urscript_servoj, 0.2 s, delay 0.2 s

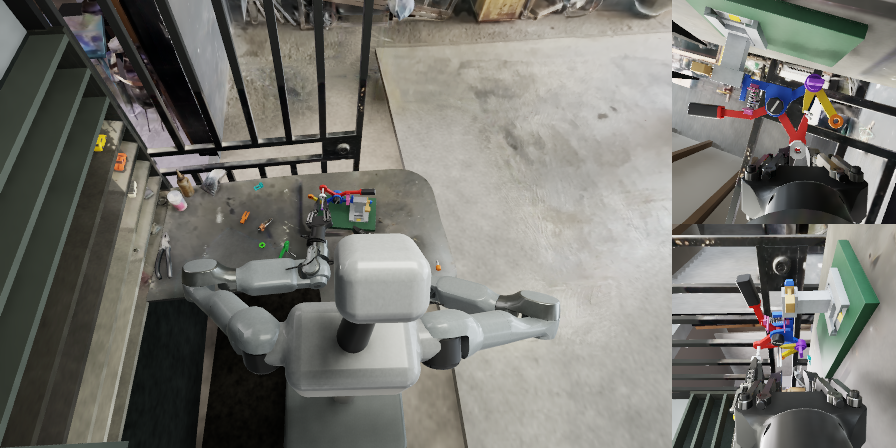R joints -31 21 -47 119 145 14 -27, 455 -44 99, 72 70 0, 0 -1 -100, 32. L joints 3 -47 65 -120 122 24 75, 545 74 173, 99 -10 -3, 9 95 -29, 24. Camera -184 39 1283, 49 -1 -87, -2 -100 0
servoj([-0.5391, 0.3597, -0.8275, 2.0741, 2.5325, 0.2496, -0.4754]) # right
rq_move(165) # right
servoj([0.0515, -0.8208, 1.1422, -2.1020, 2.1291, 0.4157, 1.3044]) # left
rq_move(186) # left

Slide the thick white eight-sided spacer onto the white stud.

rq_move(164) # right
servoj([0.0897, -0.8210, 1.0940, -2.0893, 2.1297, 0.3998, 1.2740]) # left
rq_move(255) # left
